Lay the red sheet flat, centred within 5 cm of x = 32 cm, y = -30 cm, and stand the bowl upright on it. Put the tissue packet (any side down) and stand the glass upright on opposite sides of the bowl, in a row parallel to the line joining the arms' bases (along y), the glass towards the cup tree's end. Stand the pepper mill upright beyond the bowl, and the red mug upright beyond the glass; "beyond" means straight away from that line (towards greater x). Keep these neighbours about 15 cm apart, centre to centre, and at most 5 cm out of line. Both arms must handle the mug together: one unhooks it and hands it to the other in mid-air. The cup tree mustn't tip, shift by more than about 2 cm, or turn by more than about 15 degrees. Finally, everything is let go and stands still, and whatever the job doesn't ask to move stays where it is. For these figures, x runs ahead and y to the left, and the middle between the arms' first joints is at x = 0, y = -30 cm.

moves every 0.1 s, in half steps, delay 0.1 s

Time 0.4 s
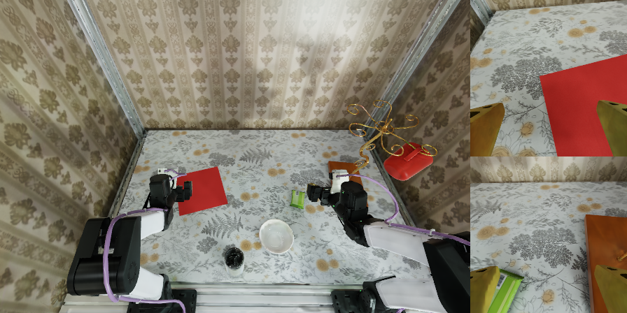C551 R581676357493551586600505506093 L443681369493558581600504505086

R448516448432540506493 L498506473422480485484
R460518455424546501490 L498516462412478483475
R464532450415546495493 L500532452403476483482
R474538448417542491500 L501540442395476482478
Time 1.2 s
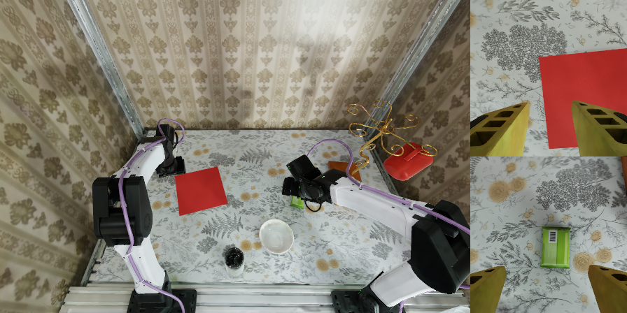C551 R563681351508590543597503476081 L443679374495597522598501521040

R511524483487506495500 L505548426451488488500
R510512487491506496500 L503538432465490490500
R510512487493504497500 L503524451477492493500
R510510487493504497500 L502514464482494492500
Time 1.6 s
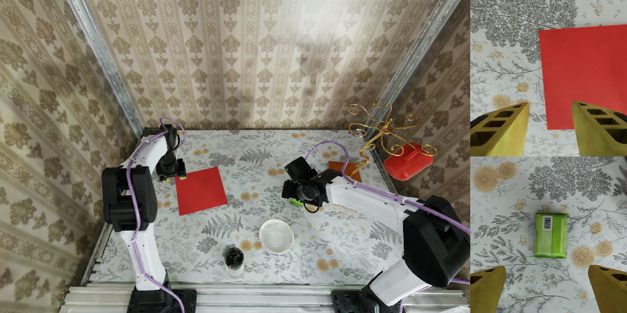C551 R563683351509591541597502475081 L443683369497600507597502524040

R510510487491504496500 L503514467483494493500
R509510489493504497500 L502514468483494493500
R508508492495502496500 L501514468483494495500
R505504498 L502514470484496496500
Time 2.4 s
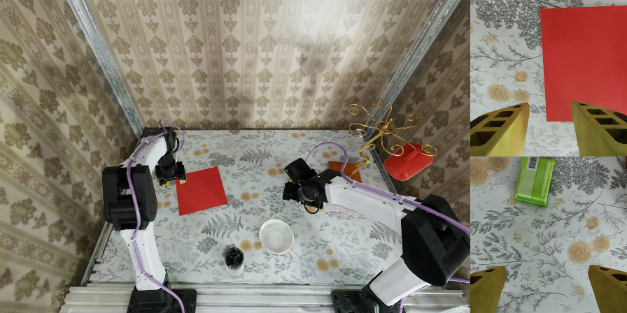C551 R564684349511592538597500474080 L444685364499600500596501527040

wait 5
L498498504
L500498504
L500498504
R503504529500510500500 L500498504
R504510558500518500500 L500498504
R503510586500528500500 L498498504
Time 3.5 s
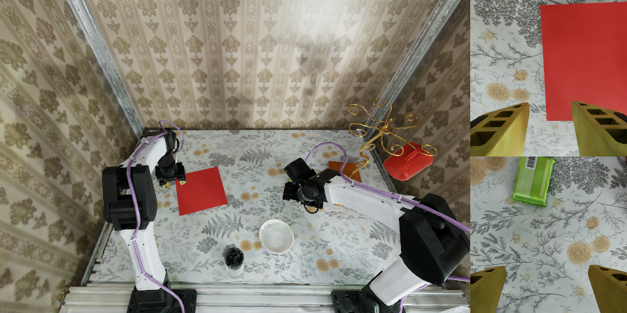C551 R565686351513593535596498471080 L444685364499600500596501527040

R499502600504534502500 L498498504
R499500600506530502500 L499498502
R504508593504526500500 L501498503
R510518574503518499500 L498498504
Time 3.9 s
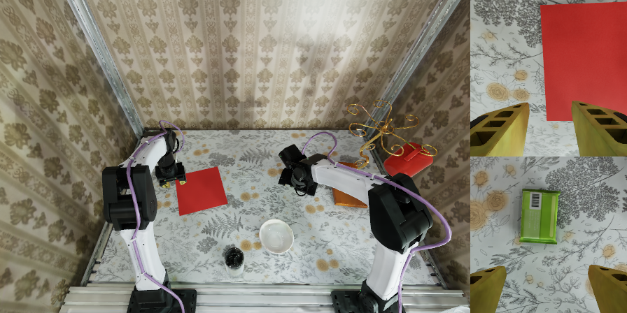C551 R565689368516592535590500457080 L444685364499600500596501527040

R512524559501512498500 L498498504
R514538543501506498500
R512546540 L499498502
R509542534
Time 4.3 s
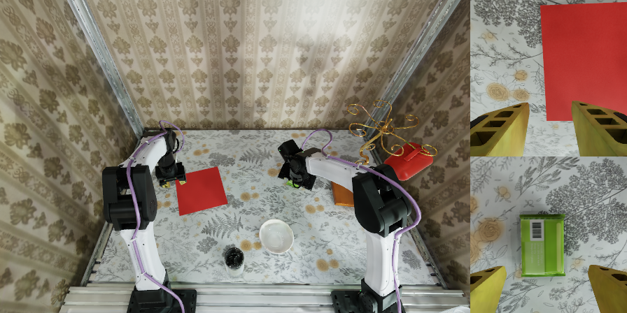C551 R568697374520593530588497452080 L444685364499600500596501527040

R503532534508500501500
R497512529510498502500
R494500524510496502500
R495498517506496500500
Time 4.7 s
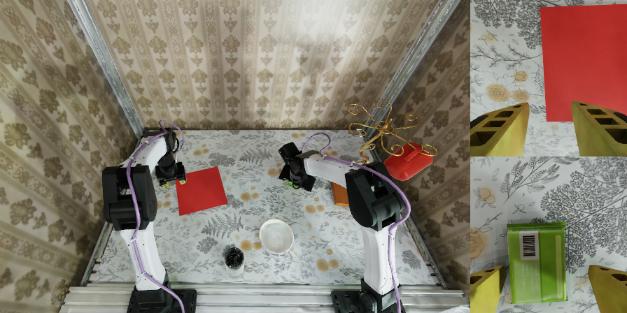C551 R569701377520593532587498451080 L444685364499600500596501527040

R497500512
R498500510504496500492
R498502510504496500492
R499502508502498501484
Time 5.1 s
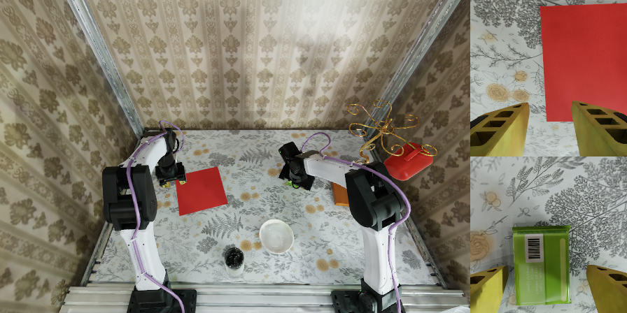C551 R568700378519592533588499452073 L444685364499600500596501527040

R500502504500498500484
R502504501500500500484
R499502502500500500484
R499472502500500500484
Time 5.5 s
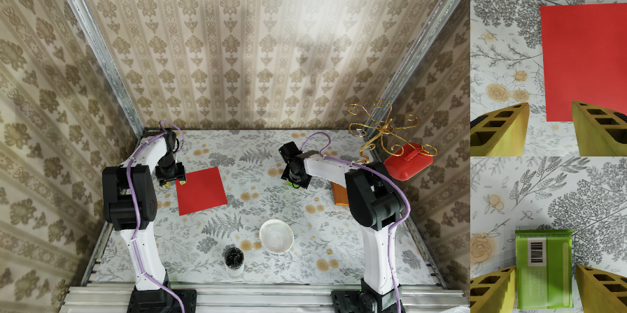C551 R568701378519592534588499452048 L444686364499600500596501527040

R500444500500500500484
R496434498500490500492
R492426499502480501492
R482426490502454501492
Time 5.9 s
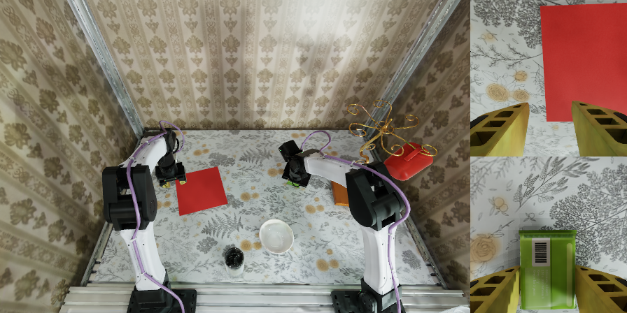C551 R568699378519592533590497456048 L444686364499600500596501527040

R471422486505432504490
R460426477503416508490
R449436476502406510490
R435440479504400510490
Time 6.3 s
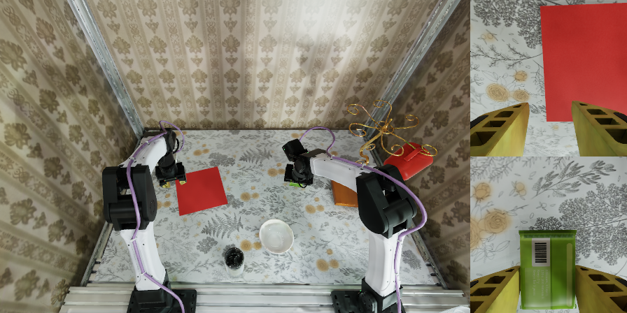C551 R565693375507593535600495494048 L444686364499600500596501527040

R428440476504398512490
R417432470505396513490
R409424464507396514490
R416426463505394515490
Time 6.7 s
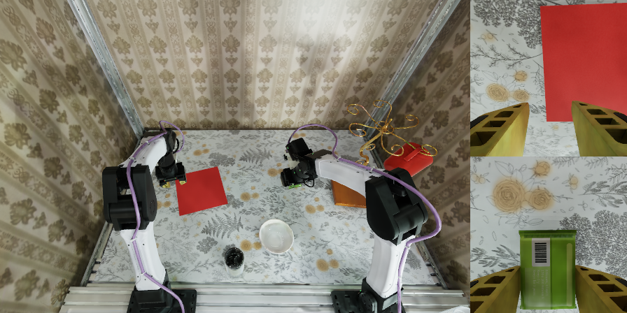C551 R559689373492594534594496533048 L444686364499600500596501527040

R427432461503394514490
R436438462501396513490
R441436469503400514490
R453442478503428514490
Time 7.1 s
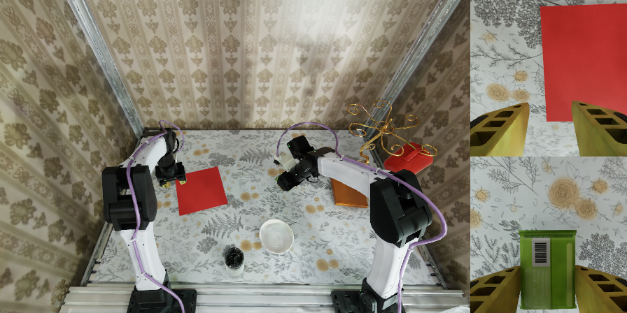C551 R550685369475594525565497576048 L444685364499600500596501527040

R468456482501454513490
R477468484497476512490
R480472485497486512490
R479472489496490514490
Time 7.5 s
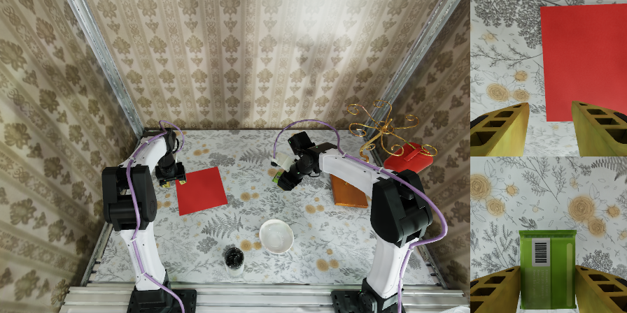C551 R549684367473594522555497583048 L444685364499600500596501527040

R479470493498494514490
R481472494499496513490
R486478496501498509490
R491482496500498506490
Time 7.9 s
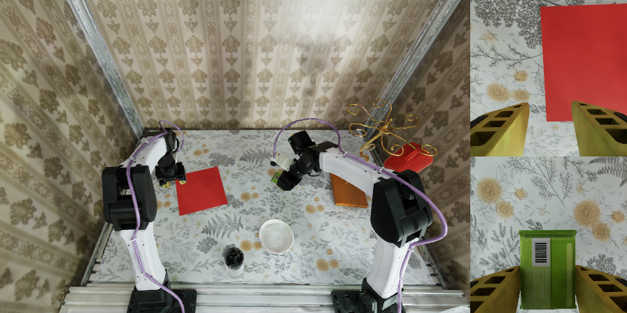C551 R547682367468593519553501585048 L444685364499600500596501527040

R496484500
R497486501
R499490502
R502492501
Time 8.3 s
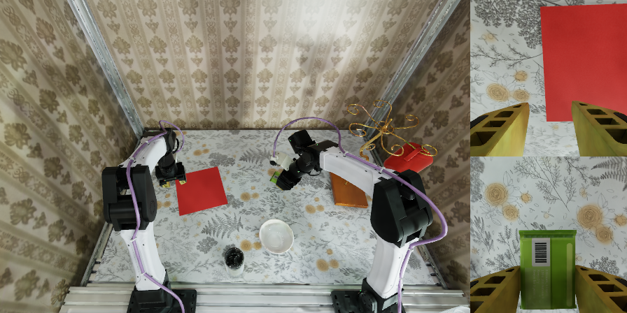C551 R546681366466592518552502585048 L444685364499600500596501527040

R502492501
R502494501
hold
hold
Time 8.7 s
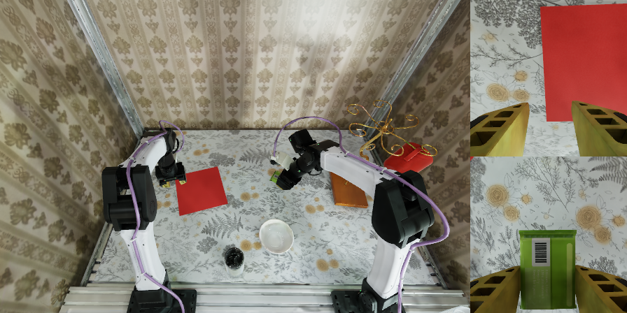C551 R546680366466592519552502585048 L444685364499600500596501527040

hold
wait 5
L503528493
L508556486
L507578488
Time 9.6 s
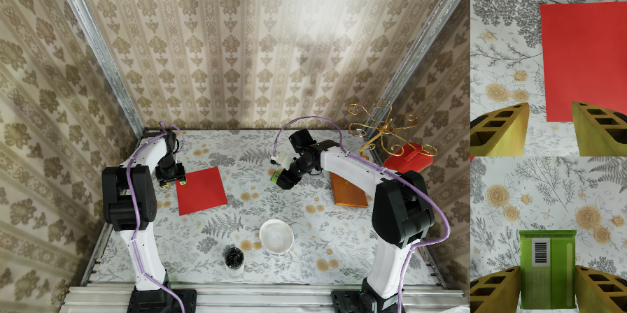C551 R546680366466592519552502585048 L444690361499600498596501527040

L507584505
L507566520506502500500
L505560524
L506548516
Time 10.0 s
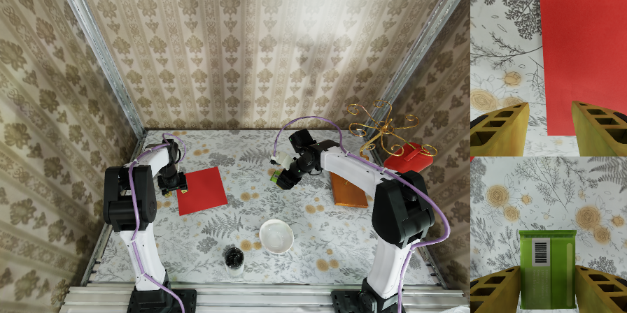C551 R546680366466592519552502585048 L444696362499600502596500527040

L506546507
L507542499494502500500
L508540497492502499500
L507538494491502501500
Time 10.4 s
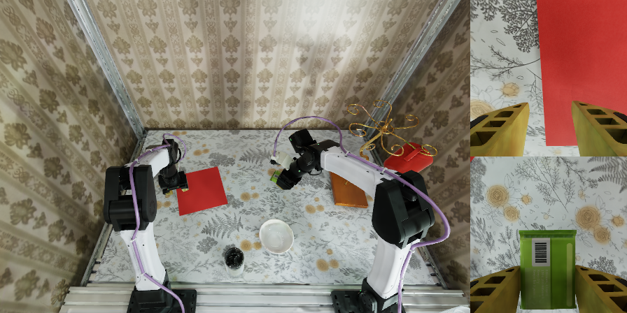C551 R546680366466592519552502585048 L444697363499600504596500527040

L507536494491502501500
L504532495492500499492
L503520497496500500492
L503508499498500499484
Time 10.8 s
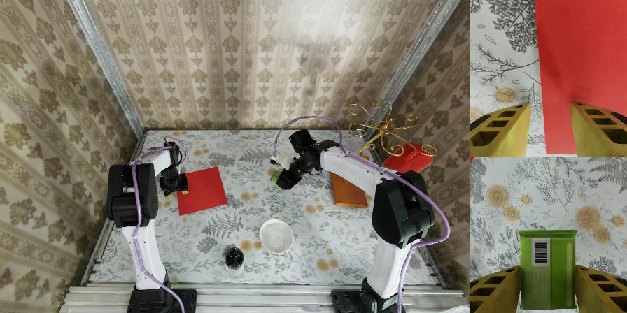C551 R546680366466592519552502585048 L444701362500600500596500527030

L502504501500500500484
L501504498499500502484
L501504498498500499487
L504504500499500497489
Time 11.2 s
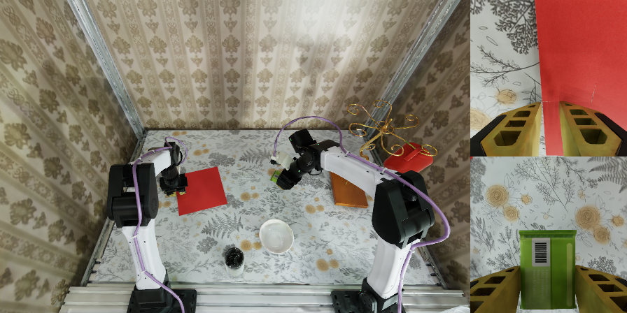C551 R547680366466592519553501585048 L443701362497600500596503527009

L507504499500500496492
L507504499500500496493
L507504499500500496495
L507504499500500496495
L507504499
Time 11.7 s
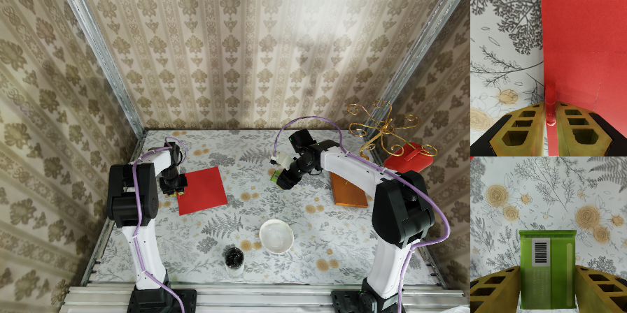C551 R547680366466592519553501585048 L443701362498600501596502527008

L505504498
L505504498
L505504498
L520484493
L534466491499502497493
L565458484498504499493
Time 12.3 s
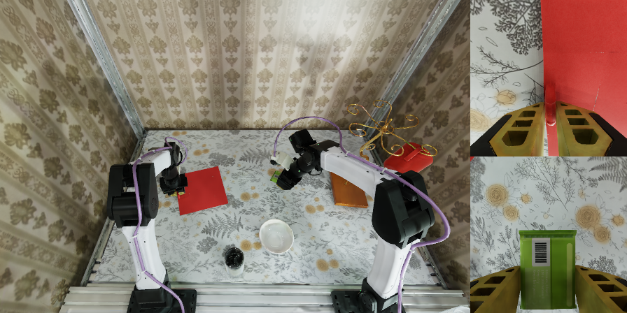C551 R547680366466592519553501585048 L444701362498600501596502527008

L596448478498508499493
L616448473498508499493
L613448469501506498493
L601448471504502502493
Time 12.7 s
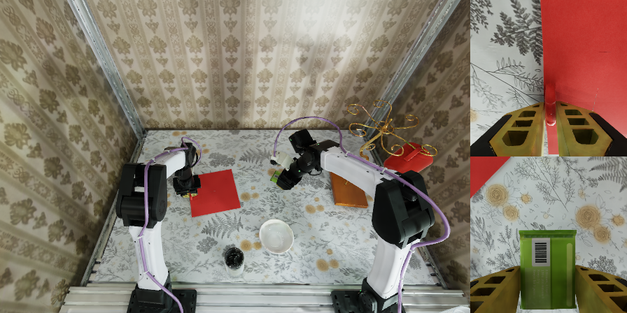C551 R547680366466592519553501585048 L464701359501600497598500519008

L593448474506500502493
L593450476507500505493
L594450479507500505493
L595454481509500504493
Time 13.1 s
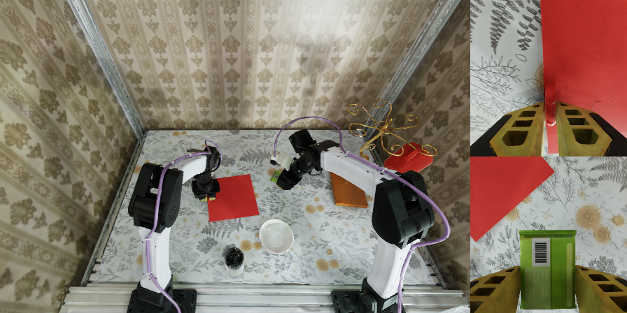C551 R547680366466592519553501585048 L480701354501600496599500515008

L594458488509498504493
L587472495509498504493
L577486498509498504493
L552498500504496506493
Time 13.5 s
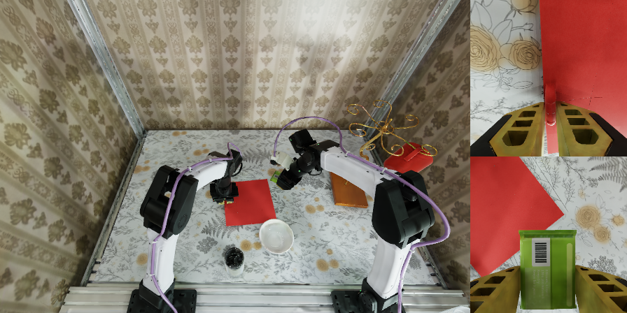C551 R547680366466592519553501585048 L497700349501600498599499510008

L534502506504496506493
L518488519509494504493
L509488515507496503493
L505488515507498503493
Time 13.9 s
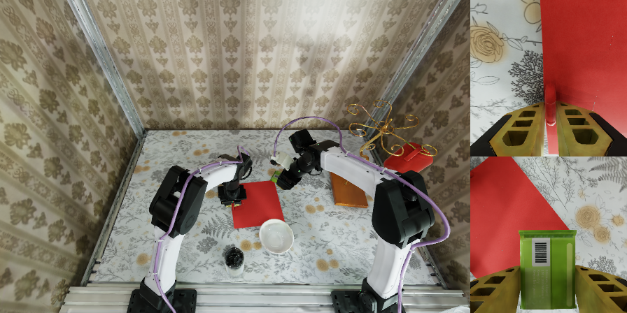C551 R547680366466592519553501585048 L500701349501600497599500512008

L503488514507498503493
L503486514507500503493
L503488514507500505493
L503488514507500505525
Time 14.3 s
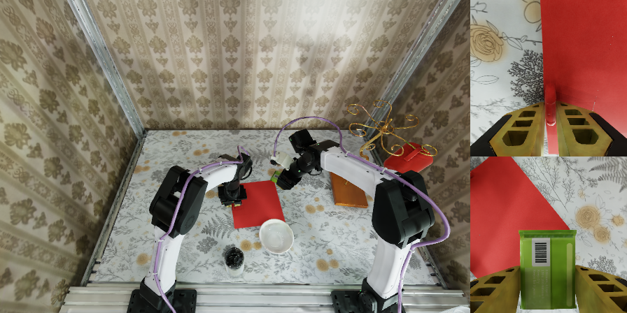C551 R547680366466592519553501585048 L501701349501600498599500513008

L499490513507500505525
L494462508505500504518
L491432507505498504500
L489414495505504504500
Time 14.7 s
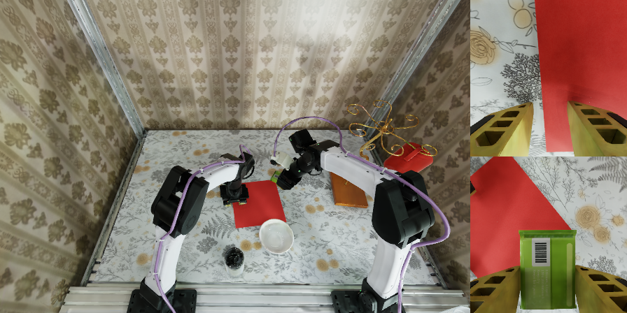C551 R547680366466592519553501585048 L503699351501600499599499512032

L484408476507508505500
L478390434516526503500
L478368404527542498500
L471360379536560498521
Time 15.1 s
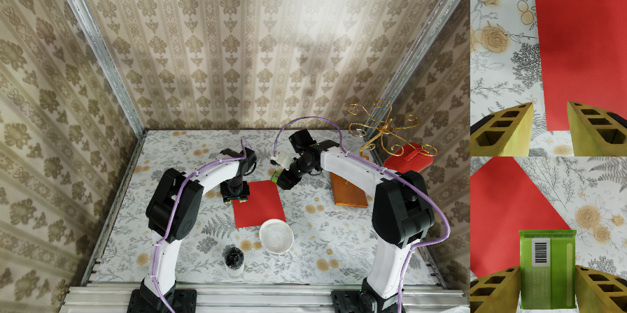C551 R547680366466592519553501585048 L502684341502600506600498501037

L472366380542570494521
R463506491500492500490 L466386379544576493534
R427512482500482500490 L462400378544578493523
R380524476500466500490 L465418372543576490529
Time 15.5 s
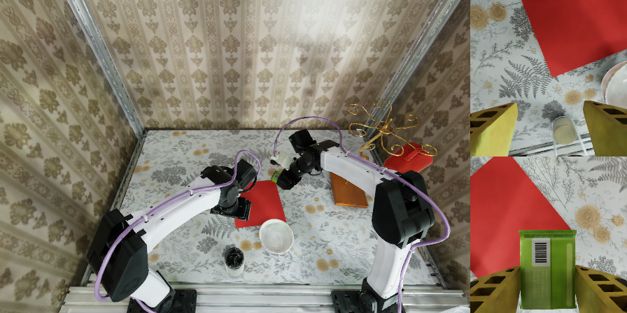C551 R543680365466592518549501587048 L500666319515596523593494463079

R339534471500450500490 L464430368541574489518
R322540475500452500490 L463456361537564489510
R323540471500458500490 L462474358532556492500
R330540466497466501490 L470498392524538495500
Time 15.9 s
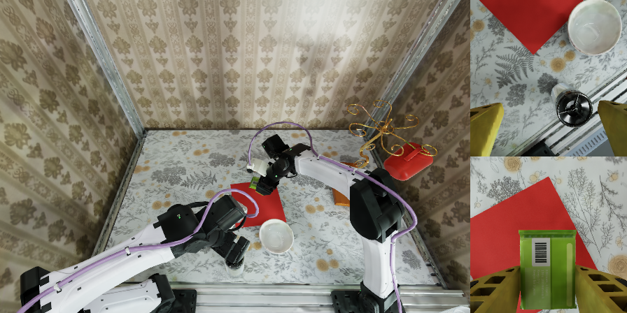C551 R518685362462592512530499595048 L498658297532590530574496432092

R337542460496472498490 L474514428519520497500
R358546460494478498490 L484534482513500499500
R378552460492484494490 L493546512512492498500
R414554466492492492490 L499528523509490493500
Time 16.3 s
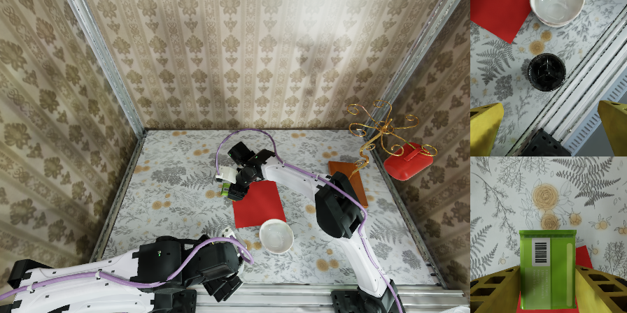C551 R492690358458590508514498599048 L495663286533590529564501423092

R440554473490496492490 L508506523509492489500
R474554478490500492490 L513490521509494484500
R489554485492502492490 L509488519508494486500
R497542486494502493490 L506490518507494488500
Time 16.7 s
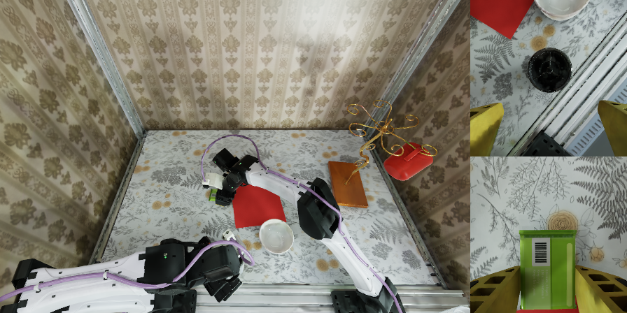C551 R485696356459591506512499599048 L496665286534589530565501424092

R497536486494502493490 L504492517508494490500
R497536486494502493490 L501492513508496492500
R497536486493502495490 L501494509505498493500
R497536486493500495533 L500496506
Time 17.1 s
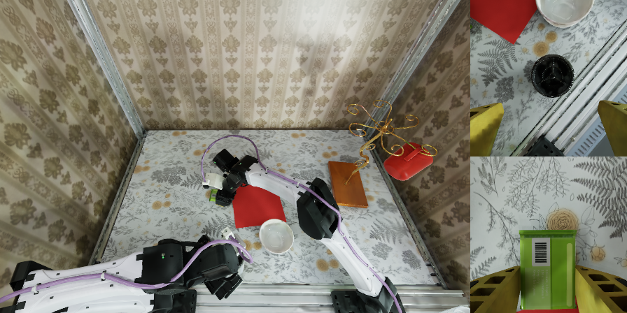C551 R485696356459591506513499599048 L496664288536587533566500425092

R495536485493500495533
R495532487495500496521
R496520490
R494502493
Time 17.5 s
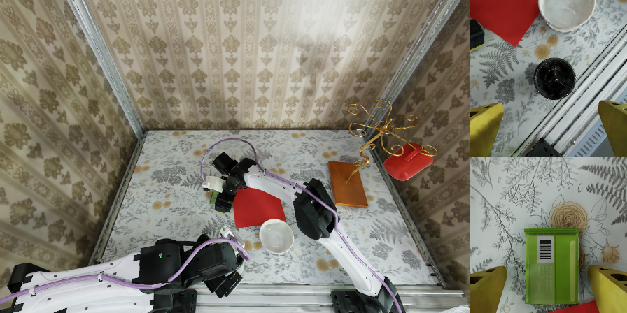C551 R485701355462592503513502599079 L496664289537586534567500426092

R496494500
R499494502
R501494503
R501494503
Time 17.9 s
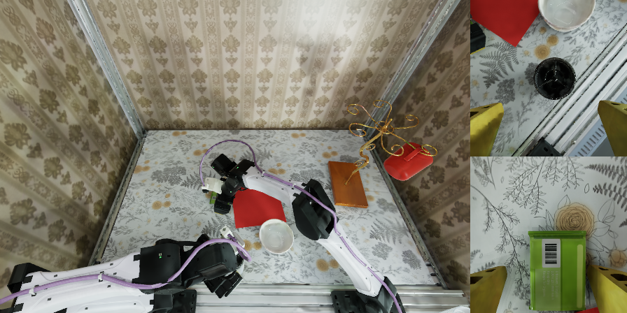C551 R485701354461592504513501599079 L496664289537586534567500426092

R501494503
R502494501
R502494501
R502494501
R501494503
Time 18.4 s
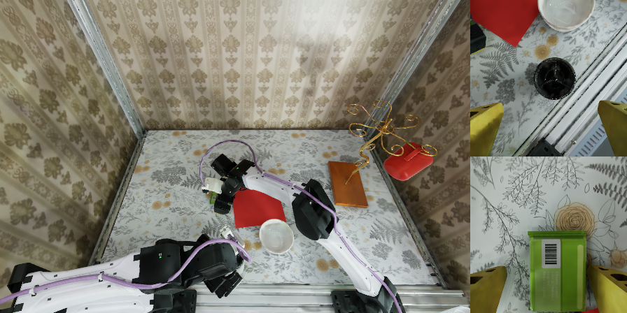C551 R485701354461592504513502599079 L496664289537586534567500425092

R501492503
R501494503
R499494502
R500494500
R500494500
R500460500 L507528499
R500426500 L514556497
R515384495503506503500 L523576503
R527352492507512509500 L537576509
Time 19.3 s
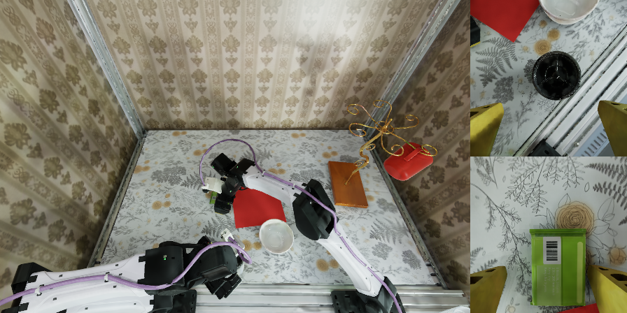C551 R485694354461592504514501599079 L496674289534588533567502425092

R561346480511526515500 L549562518501500492500
R584350470516536520500 L553554524502500490500
R605368477523550527500 L549536523503500488500
R607378497533560535500 L544524514501502487500
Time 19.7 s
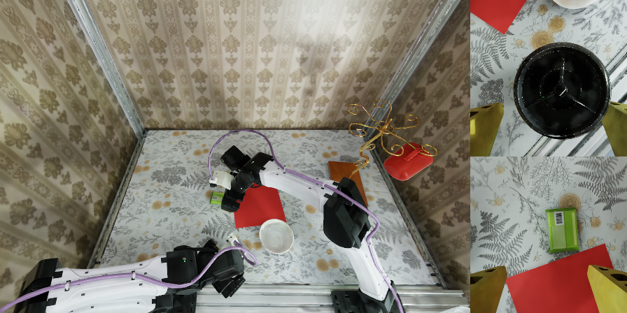C551 R502675344458590515529498596079 L499684292532588534568504427092

R617390510539568540500 L536506507501504487500
R620394520545574543500 L527502503499504491500
R626398525549578542500 L518500499498504495500
R630402526554580542500 L512502496
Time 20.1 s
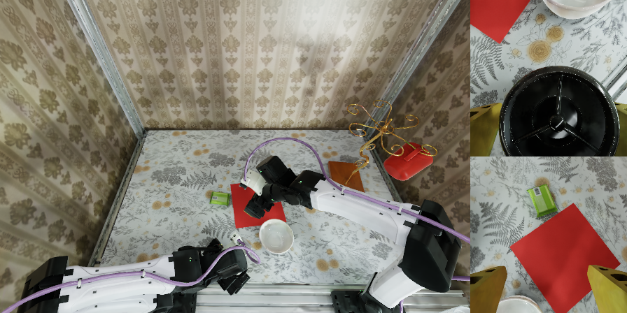C551 R522665340456580540555489582079 L502685293536586536568502427092

R639408526555584538506 L511504494
R648414525558586537506 L509504493
R656416522560588534506 L509504495496502498460
R662420516562588533500 L506500496496502498460
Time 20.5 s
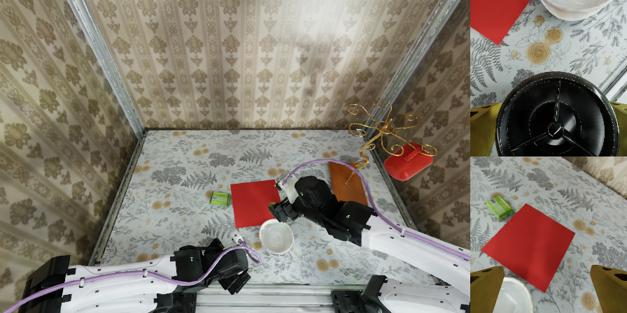C551 R546656338468560573583482552086 L503685293536587535568502426074

R666420507564590529500 L505500498498502499460
R669420500565590527500 L501500498500500500460
R673418490564592523505 L501500498500500500460
R676418483566592519505 L501500498500500500460
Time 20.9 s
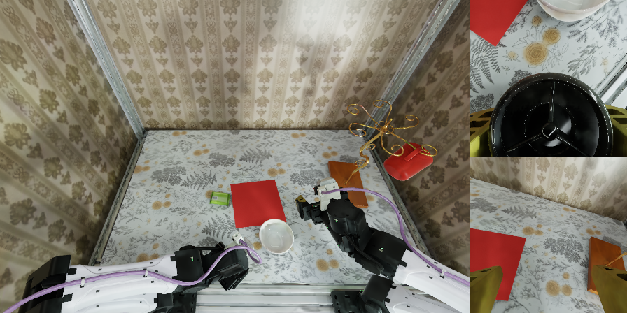C551 R572649336498534594598482509090 L503685293536587534567501426061

R678416473565590514500
R680416465563590509500
R671414465559584505500
R657414466553576503500
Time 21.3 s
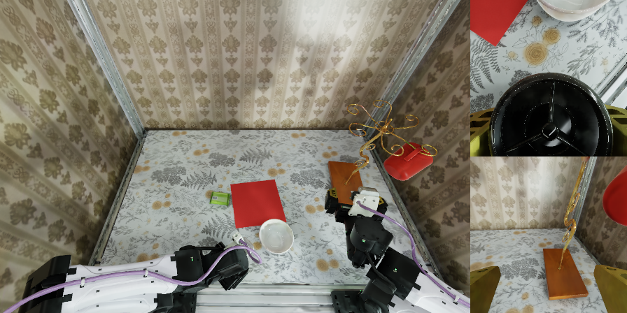C551 R598640331537505593593491464092 L503685293536587534567501426061

R615428485539552501500
R578438505526530500500
R537454511515512500500
R507470514507500499500
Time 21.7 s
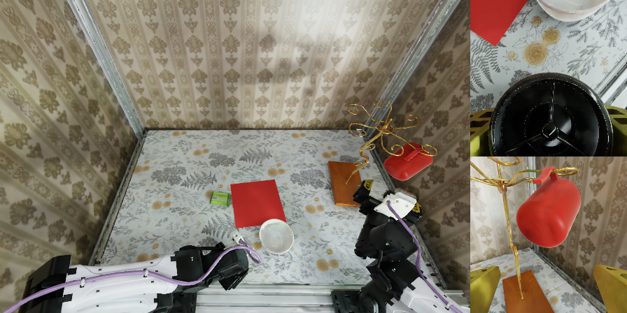C551 R616633329561493579579498439092 L503685293536587534567501426061

R490472513507492499500
R489472511507492499500
R491472511507494499500
R492474510505494498500
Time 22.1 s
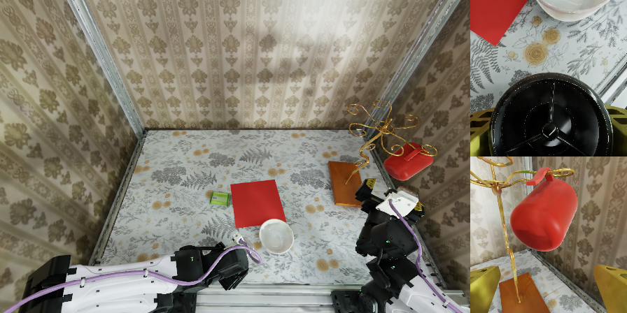C551 R615633330559492580580499441092 L503685293537587534567501426061

R494478508504496500500
R496480505
R499488502
R500496500
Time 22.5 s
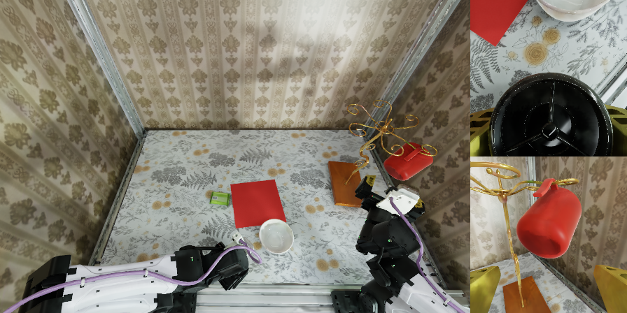C551 R614630331558490581581500442092 L503685293537587534567501426061

hold
hold
L500470500
L500440500
L504426512
